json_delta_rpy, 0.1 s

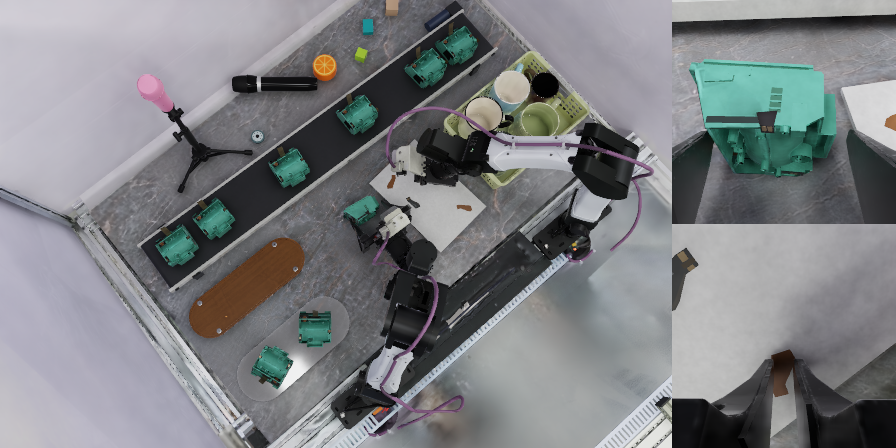R 289 -119 23, 24 26 -93, 75 -66 1, 13. L 317 61 46, 99 -4 -15, -5 -100 -1, 82. Camera 138 300 1402, 15 -12 -98, -62 -78 0

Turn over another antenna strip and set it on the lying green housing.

{"right": {"position": {"x": -0.6, "y": -0.3, "z": 0.9}, "rotation": {"roll": -0.1, "pitch": 0.2, "yaw": 0.0}, "grip": 0.14}, "left": {"grip": 0.98}}
